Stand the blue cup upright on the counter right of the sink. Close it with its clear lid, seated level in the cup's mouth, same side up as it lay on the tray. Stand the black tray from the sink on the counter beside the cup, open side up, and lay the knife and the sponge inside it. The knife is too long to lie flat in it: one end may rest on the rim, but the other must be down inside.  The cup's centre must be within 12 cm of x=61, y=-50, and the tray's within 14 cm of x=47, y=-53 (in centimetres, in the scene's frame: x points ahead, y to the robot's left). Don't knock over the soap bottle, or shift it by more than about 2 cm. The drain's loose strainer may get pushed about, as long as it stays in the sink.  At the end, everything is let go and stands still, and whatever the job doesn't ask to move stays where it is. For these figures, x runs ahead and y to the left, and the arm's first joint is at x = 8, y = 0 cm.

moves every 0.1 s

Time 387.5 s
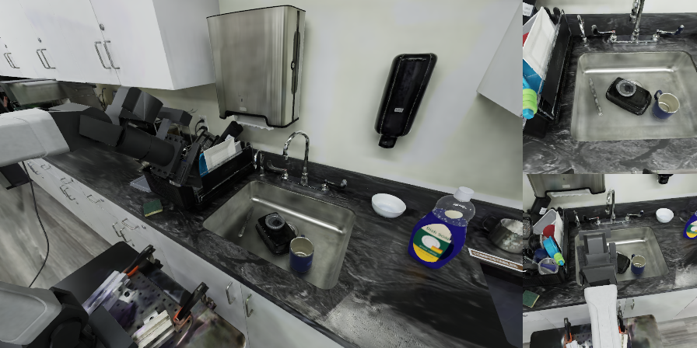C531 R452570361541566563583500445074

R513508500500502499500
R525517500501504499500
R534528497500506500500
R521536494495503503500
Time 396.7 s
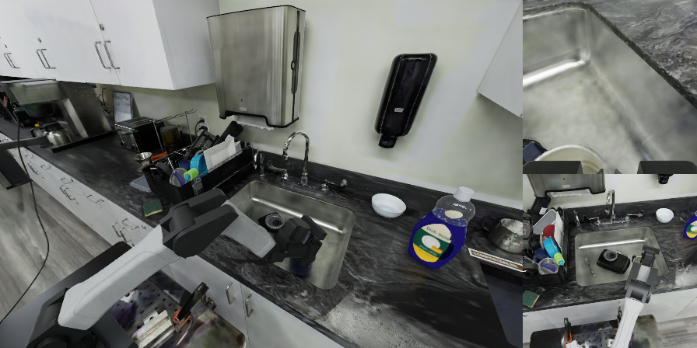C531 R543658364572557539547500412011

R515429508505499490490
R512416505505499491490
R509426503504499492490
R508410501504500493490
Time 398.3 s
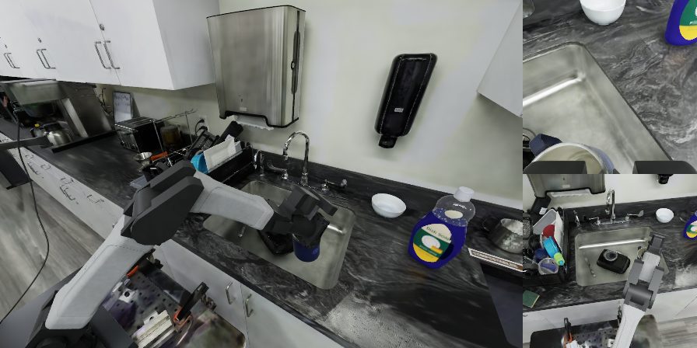C531 R543630358570562535545500411007

R515411502507500488493
R514413502506500489493
R516417503507500487493
R515430505507499487493
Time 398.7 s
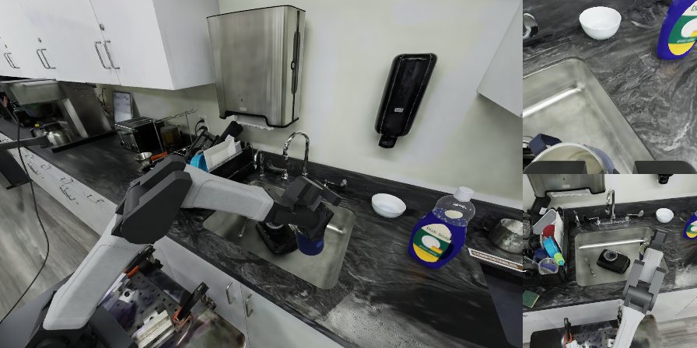C531 R545620358572560535544500410007

R519436489505502490493
R526435473504505492493
R525437476504505492493
R531442474505505490493
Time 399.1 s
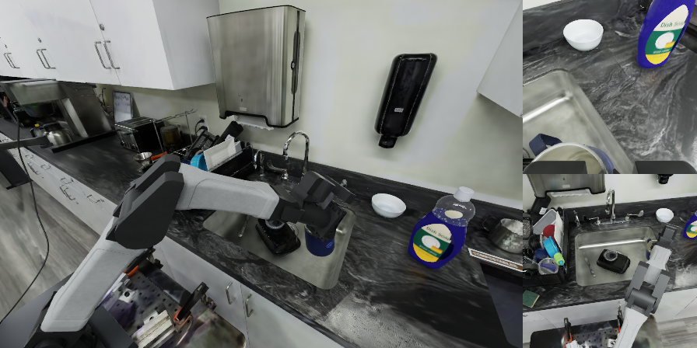C531 R551613350575559531538499408007

R529453476504505490493
R529463475503505492493
R530475476503505493493
R533487474502505494493
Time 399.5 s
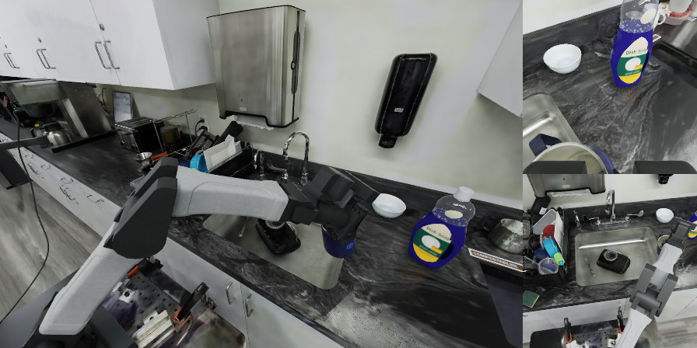C531 R560604341581553527532499405007

R530500475502505496493
R528511479501504498493
R525513486501503498493
R523508491501502497493
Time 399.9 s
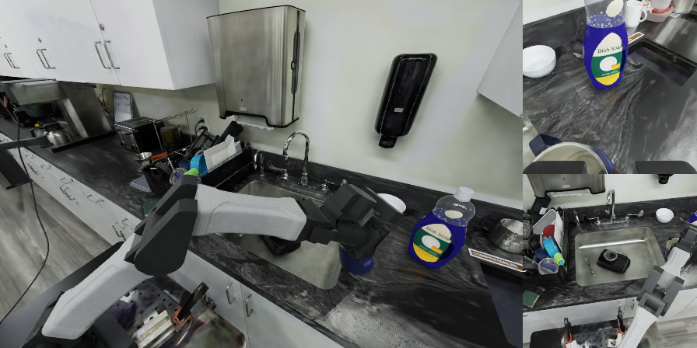C531 R569611332582553521526499403007

R516499497501501496493
R515495498502500496493
R515492499502500495493
R515492498502500495493
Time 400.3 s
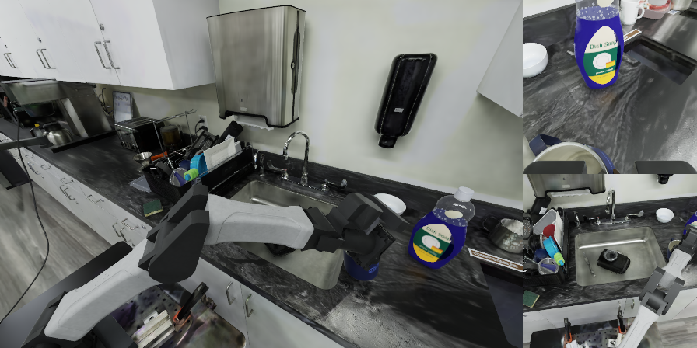C531 R572615331583553520524499403007

R513495497502500496493
R512495498502500496493
R511494499501500496493
R511492501502500496493
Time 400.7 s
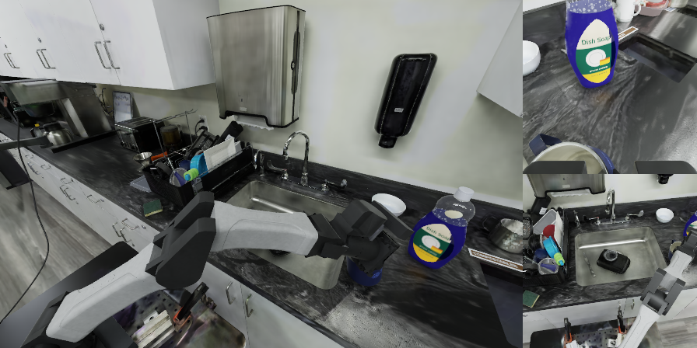C531 R574618329583553519523499403007

R512491501502500495493
R511490500502500495493
R508490500501500496493
R506490501501499497493
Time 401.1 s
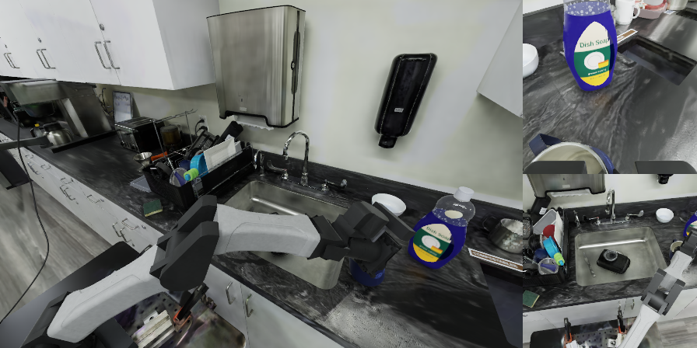C531 R576619329584551519523499403007

R506490501501499497493
R505490502501499497493
R504490501501499497493
R504490501
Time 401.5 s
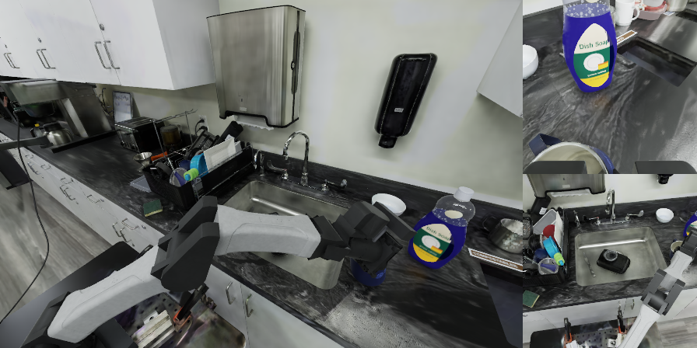C531 R577618329584551519523499403007

R503491501
R503492501
R501495502
R500497502
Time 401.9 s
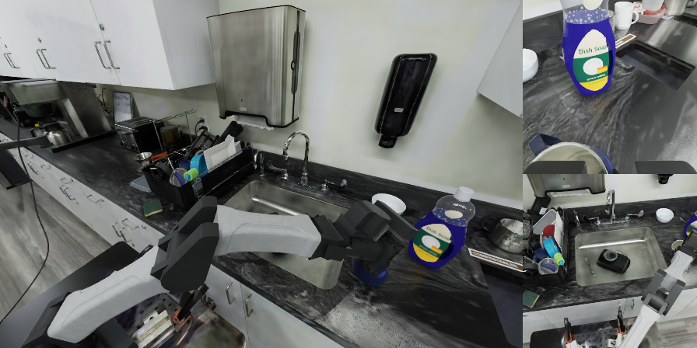C531 R577617329585550519523499403007

R500497502
R500497502
R500497501
R500498501
R500498501
R500498500
R500498500
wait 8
R499501500
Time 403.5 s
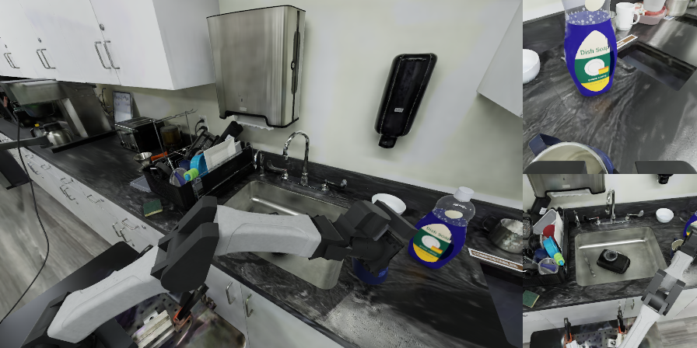C531 R578617329585549520523500403007

R499504500500500501493
R498507500
R497511500
R496514499499500503493
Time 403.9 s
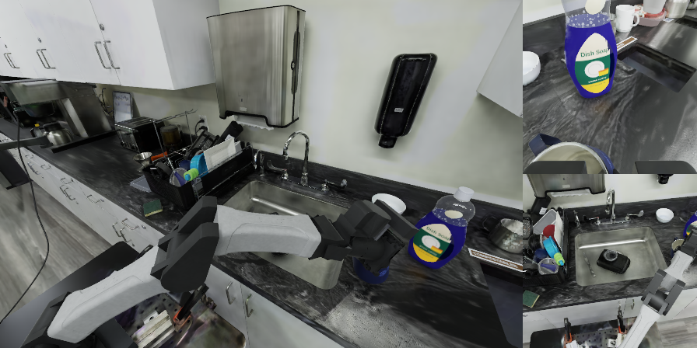C531 R578616329585548520523500403007

R496516499499500504493
R495519499499500505493
R495522499499500505493
R496521499499500504493
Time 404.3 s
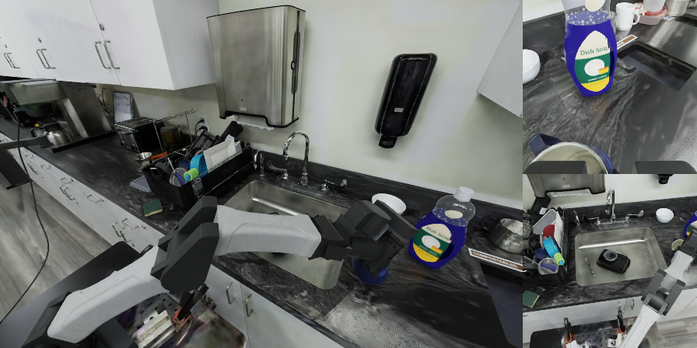C531 R578617329585549520523500403007

R496524499499500504493
R495527499499500505493
R495529499499501505493
R494532499499501506493
R493535499499501506493
R493536499499501507493
R492538498499501507493
R492540498498501508493
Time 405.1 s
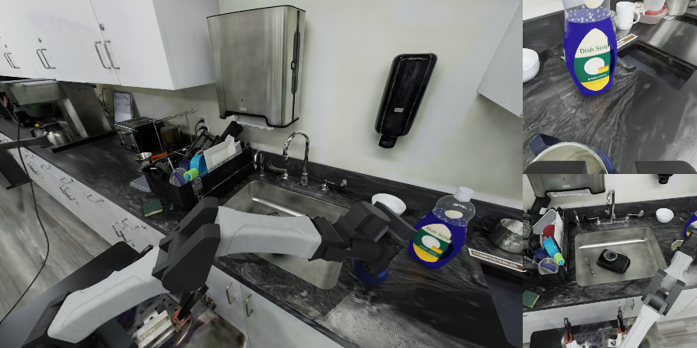C531 R578618329585549520523500403007

R492540498498501508493
R492540498498501508493
R491542498498501508493
R491544498498501508493
R490547498498501509493
R490550498498501510493
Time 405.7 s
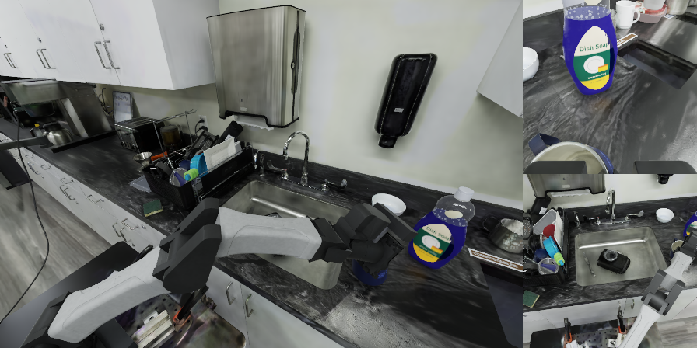C531 R578619329585549520523500403007

R489551498498501510493
R488553498498501510493
R500500500500500500493
hold
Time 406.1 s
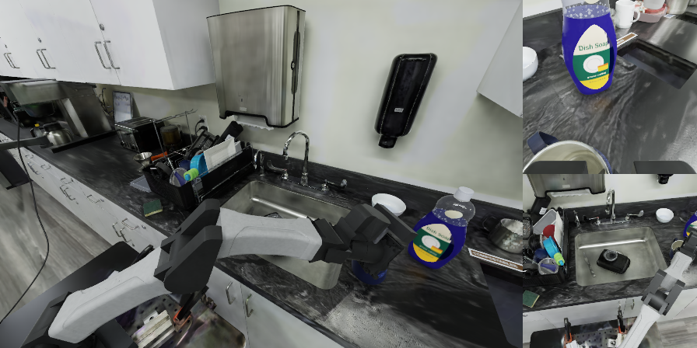C531 R578619329585549520523500403007

R499502500
R499502500
R499502500500500501530
R499502500500500501530
R499503500500500501524
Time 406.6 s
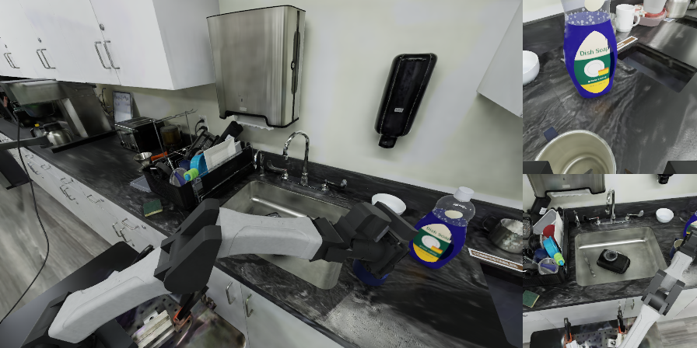C531 R579617329585548521524500403035

R497508499
R497509499
R497509499
R497509499
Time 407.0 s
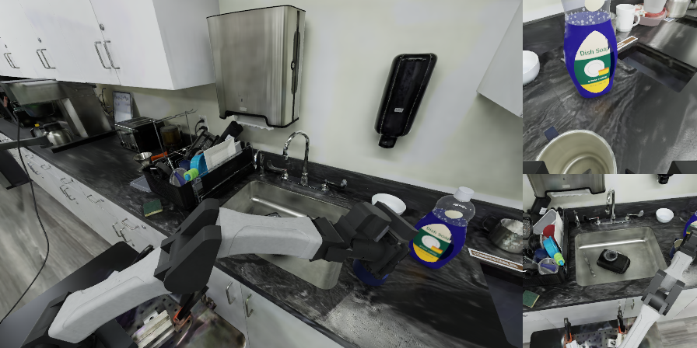C531 R579618329585548521524500403036

R498508499
R498507499
R498507499
R499506499
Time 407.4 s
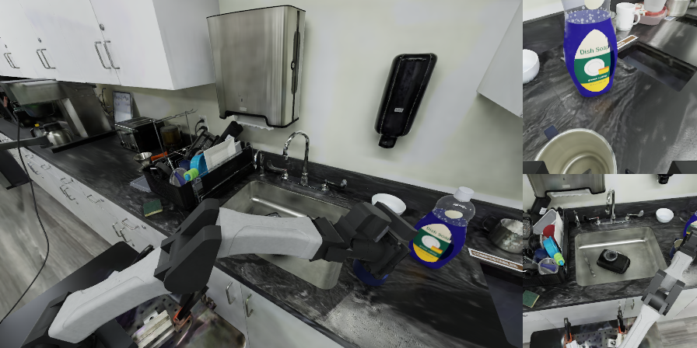C531 R578618329585549520524500403036

R499506499
R499506499
R499505499
R499505500
R499505499
R499505499
R499505500
R499505500
R499505499
R499505499
R499505500
R499505499
R499505499
R499505500
R499504500
R499503500
R499503500
R500503500
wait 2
R501481500501500496500
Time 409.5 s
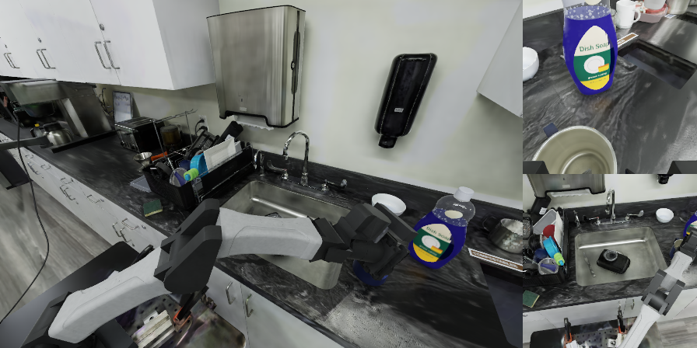C531 R578619329585549520524500403036

R501461500501500493500
R501441500502500491500
R501421500502500489500
R502423501502500488500
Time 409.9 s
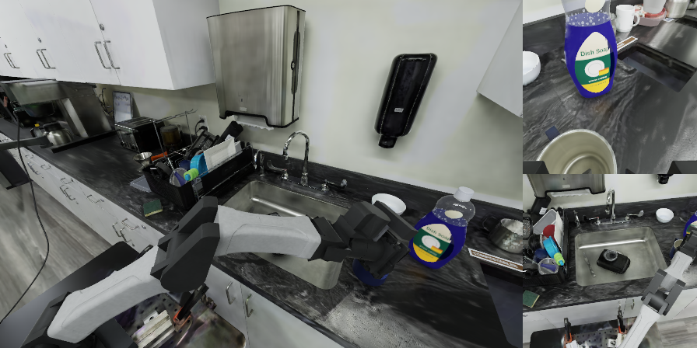C531 R578615329586547521523500403036

R495419508503498488500
R486421516502496488500
R476439525502494492495
R470454532501493494495
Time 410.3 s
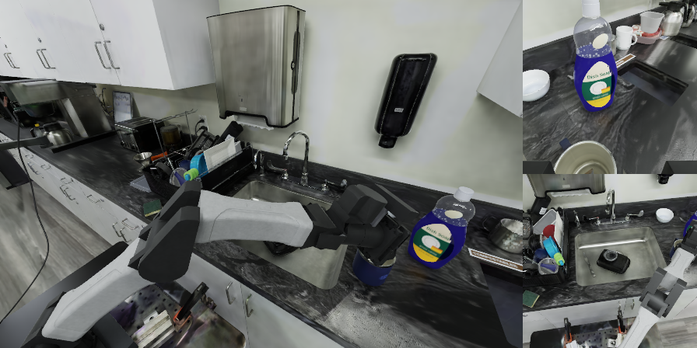C531 R575603330588542522524500403031

R465467540500492497500
R472472535500493497500
R473472533500493497500
R472469530500493496500
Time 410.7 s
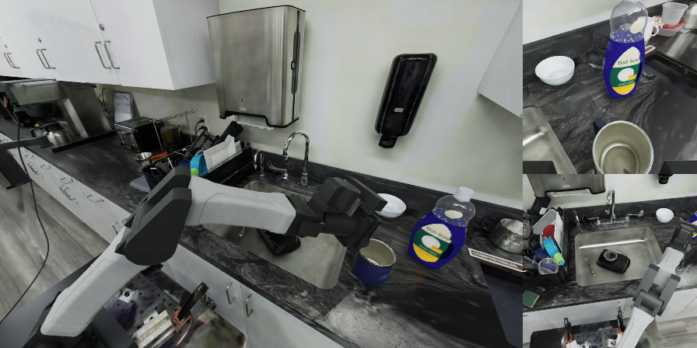C531 R565607341584547528532500405030

R469467532501493496500
R476462529501493494500
R476464532501493494496
R474468532501493495500
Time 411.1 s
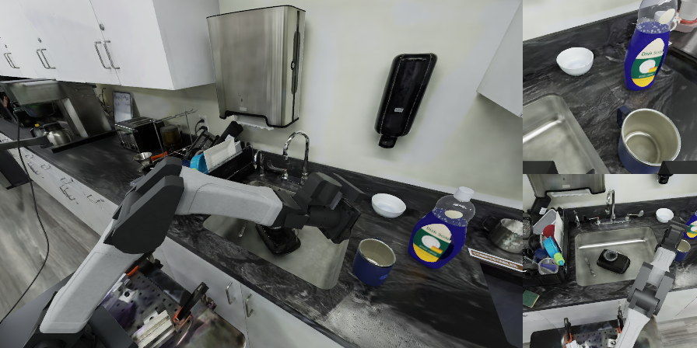C531 R556608349581549533538500407027

R470473534501492496500
R476472530502493495500
R477473531502493495500
R476474532502493495500
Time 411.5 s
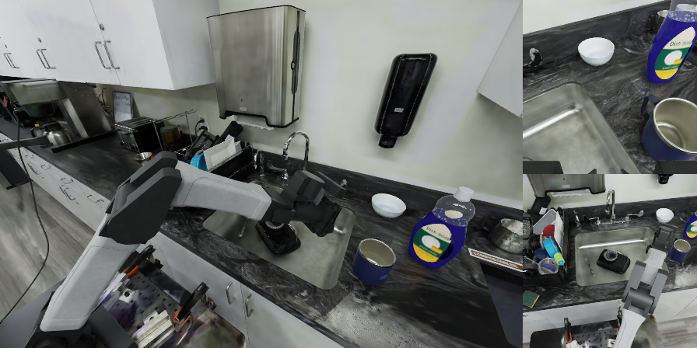C531 R548612357578551538544500410025

R473476535502492495500
R477474531502493495500
R478476532503493494500
R479477532503493494500
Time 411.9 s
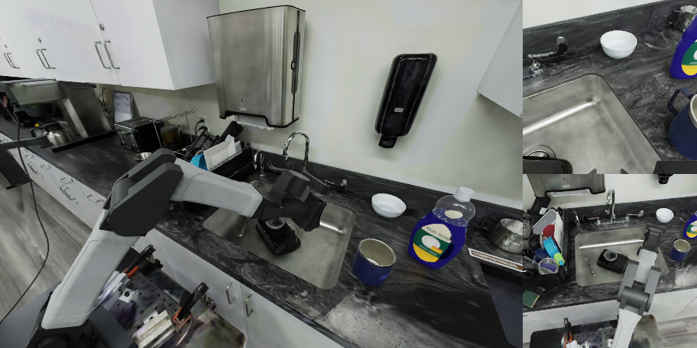C531 R540616366574551543550500414025

R476481534503492494500
R480478530503493495500
R479481531503493495500
R479483533503493495500
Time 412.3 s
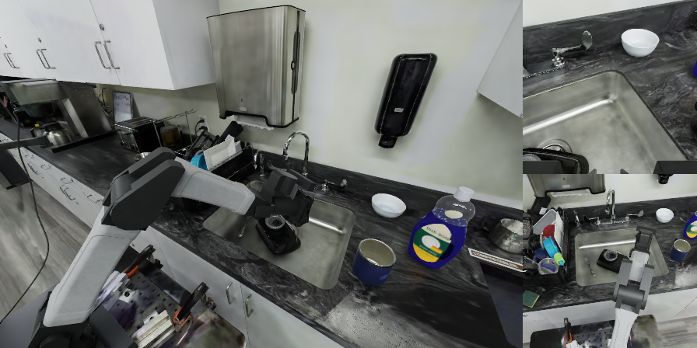C531 R534619375572550549556500417025

R475490536503492496500
R479490531502493496500
R478496531502493497500
R478502531501493498500
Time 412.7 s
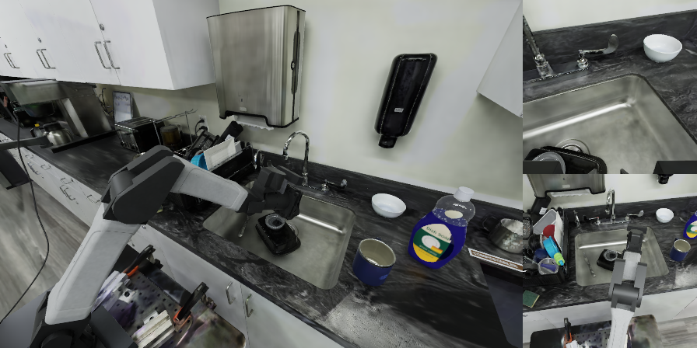C531 R528619384569547555562500421025

R475510533500492499500
R477512528500493500500
R478521527499494500500
R480525527499494500500
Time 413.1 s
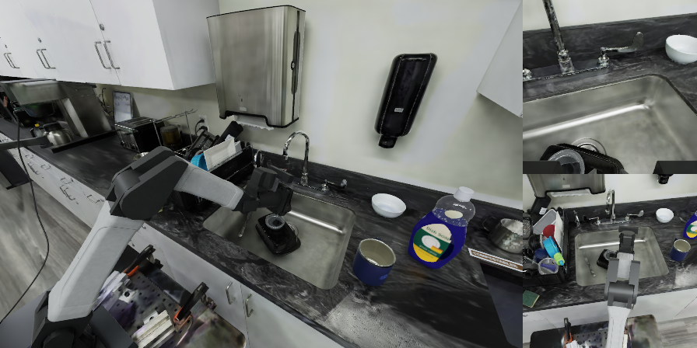C531 R522623393566546560567500426025

R479529529499494500500
R483520523499495500500
R489520520500496499500
R497519518502497498500
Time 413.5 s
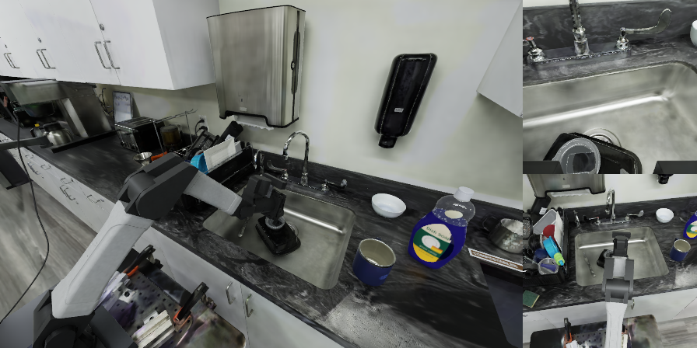C531 R516634398562548562570500429025

R500523517501498498500
R499516516
R501507517502498497500
R506495520504498495500
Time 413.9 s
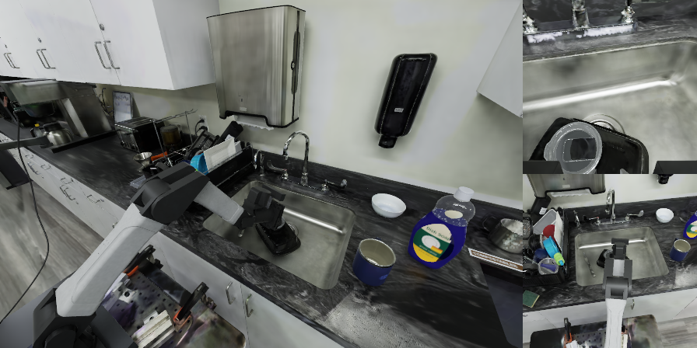C531 R515646398561551561571500429025

R508493520505499495500
R507495517504499496500
R505497515503499497500
R504495515502499497500
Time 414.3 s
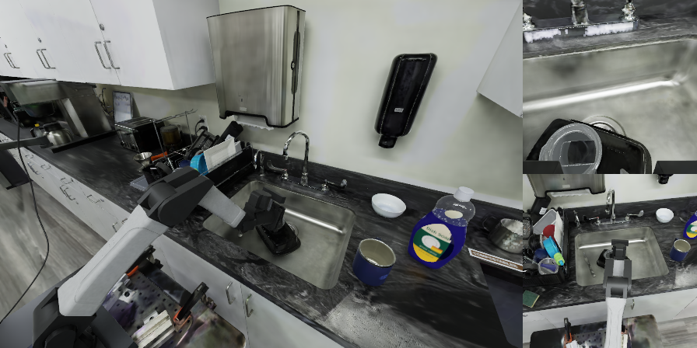C531 R516650399561550561571500430025

R505493516503499497500
R506491516504499496500
R506491516504499496500
R505491515503499496500
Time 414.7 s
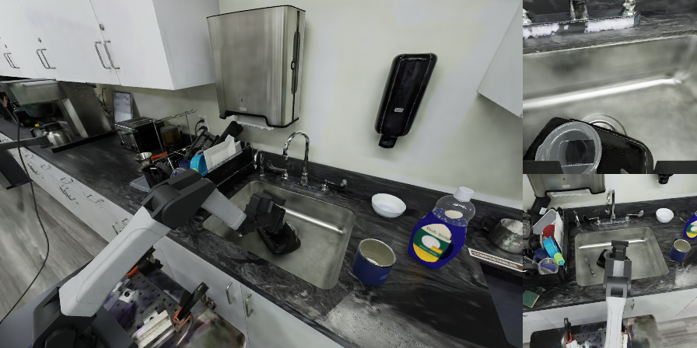C531 R516653399561550562571500430025

R504489515503499497500
R505485515503499497500
R505483516503499496500
R505483515503499496500
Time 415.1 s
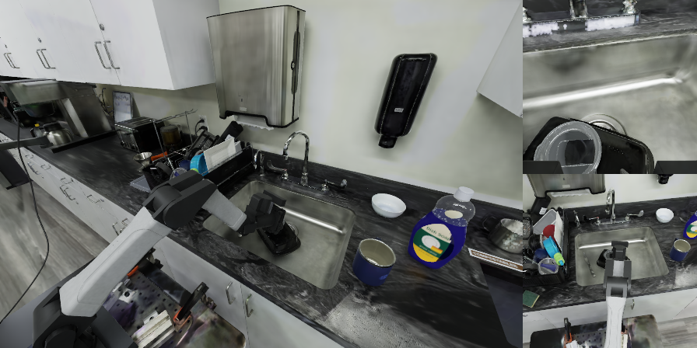C531 R516653400561549562571500430025

R504485514503499497500
R503487512502499497500
R501492507
R500497502
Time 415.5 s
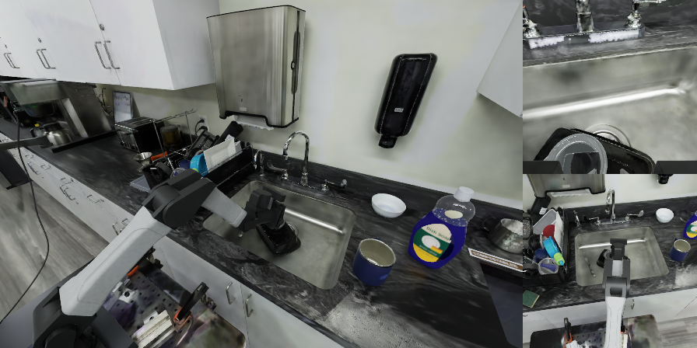C531 R517650403562546564572500430025

hold
R502499499
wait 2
R505505504
R510511509
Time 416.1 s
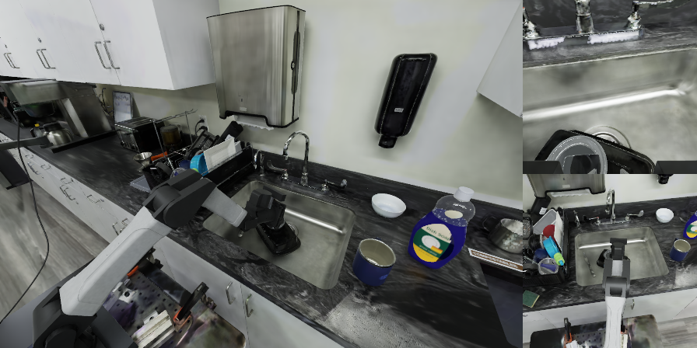C531 R518649404562546564572500430025

R508511507
R504518503
R502520502
R502516501
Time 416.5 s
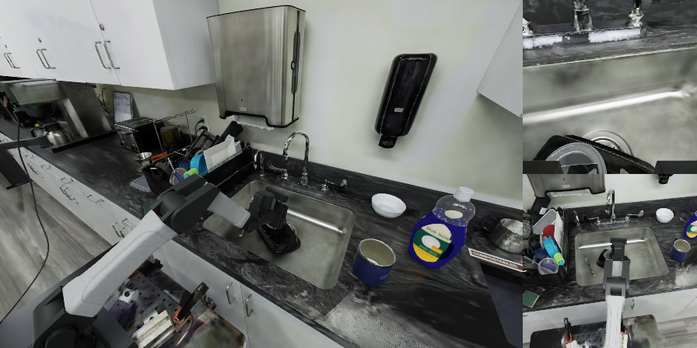C531 R520654407562545564572500430025

R501516500
R500514499
R500513499
R500510499
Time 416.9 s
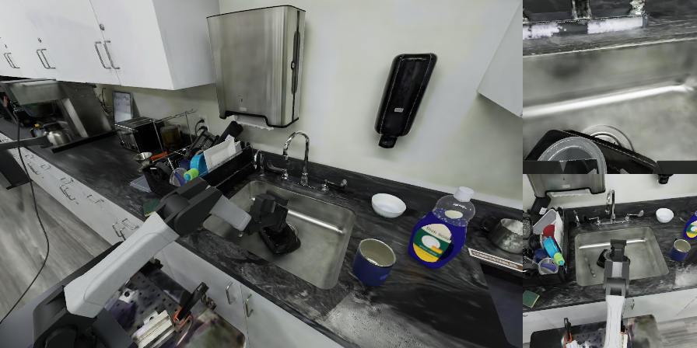C531 R520658406562547563572500430025

R501508500
R501507501
R501508501
R501510500
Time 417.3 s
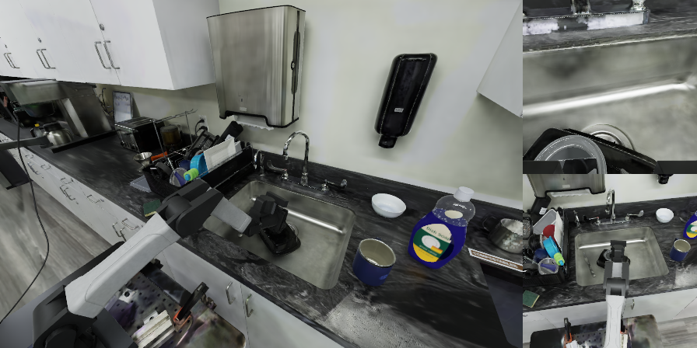C531 R520659406562546563572500430025

R500509499
R500506499
R501503500
R500502500
R501502500
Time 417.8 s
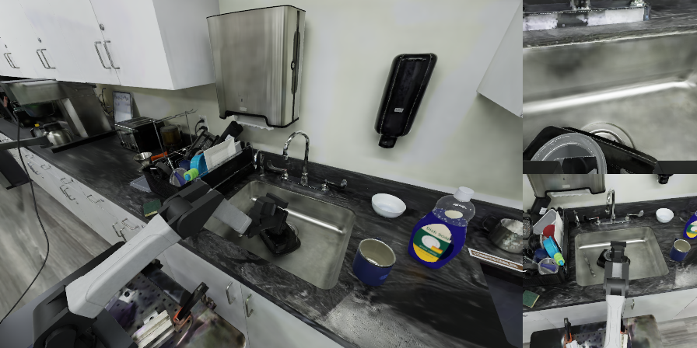C531 R520661406562546563572500430025

R500503499
R500503499
hold
hold
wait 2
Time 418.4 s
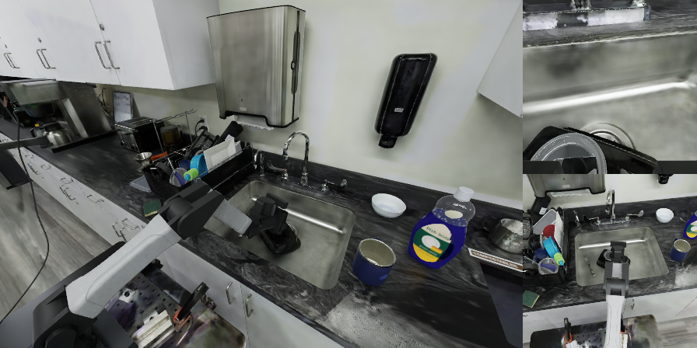C531 R520661407562546563572500430025

R500501499500500501474
R500501499500500501474
R500501499500500501489
R499502499500500501494
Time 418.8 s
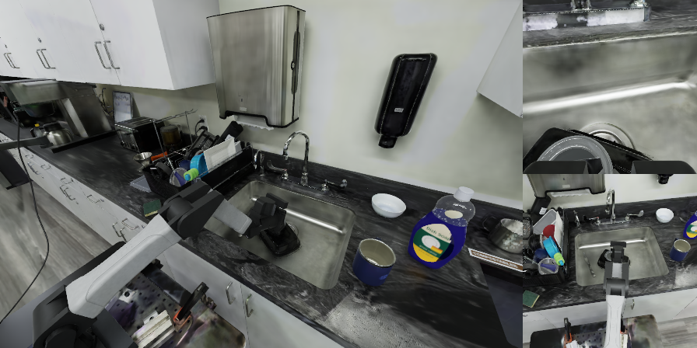C531 R520661407562546563572499430007

R499501499500500501494
R499501499500500501494
R503483504502500499494
R507465508504499496494
R509444508505500496494
R510425507506500495494
R510426508506500494494
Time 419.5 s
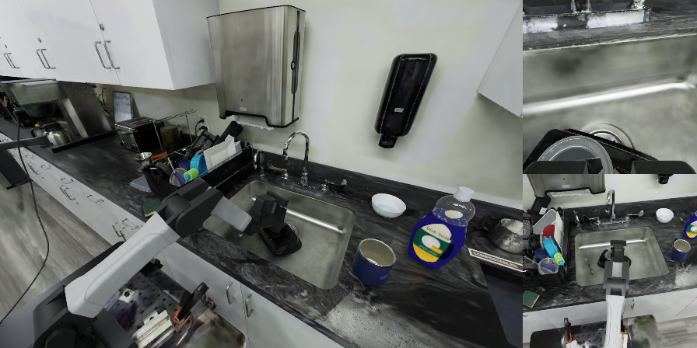C531 R521656407562547563572499430007

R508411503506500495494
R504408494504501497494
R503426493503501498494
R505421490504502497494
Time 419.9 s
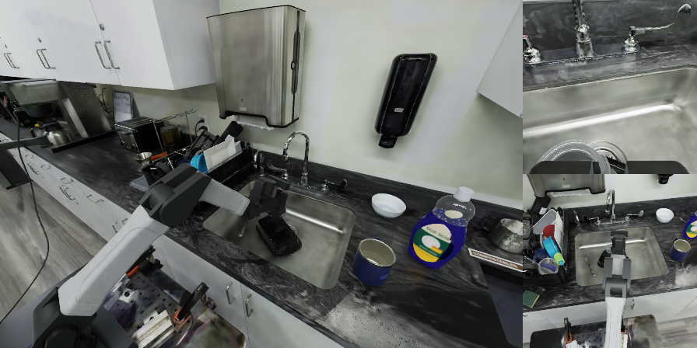C531 R522638407563546563571499430001

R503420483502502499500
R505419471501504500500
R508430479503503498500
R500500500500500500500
